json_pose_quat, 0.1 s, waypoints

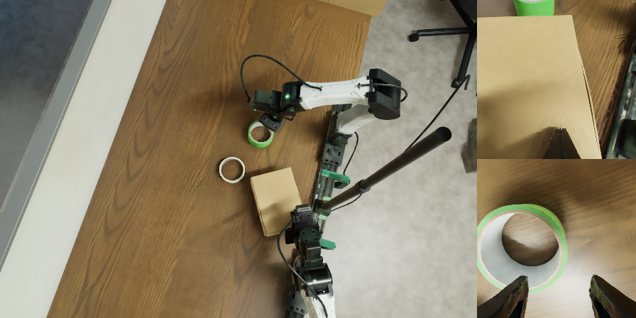R 244 -226 97, 18 -4 -98, -29 -96 -1, 43. L 86 58 114, 32 -74 -59, -91 -41 2, 0. Camera 231 225 1322, 6 -23 -97, -96 -27 0
{"right": {"position": [0.244, -0.226, 0.097], "rotation": [0.008, 0.985, -0.148, 0.092], "gripper": 0.043}, "left": {"position": [0.086, 0.058, 0.114], "rotation": [0.252, 0.750, -0.482, 0.376], "gripper": 0.000}}

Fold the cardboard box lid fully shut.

{"right": {"position": [0.245, -0.230, 0.098], "rotation": [0.013, 0.983, -0.152, 0.098], "gripper": 0.044}, "left": {"position": [0.090, 0.062, 0.108], "rotation": [0.236, 0.759, -0.479, 0.371]}}
